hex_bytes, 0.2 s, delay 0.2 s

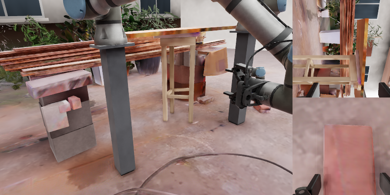R 1007 728 1687, -1 94 -34, -100 0 3, 88. L 302 227 759, -40 0 91, 0 -100 0, 88. Camera 789, -2 35 94, 100 5 0

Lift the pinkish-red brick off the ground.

7FC807828800800800000800800800800800800000
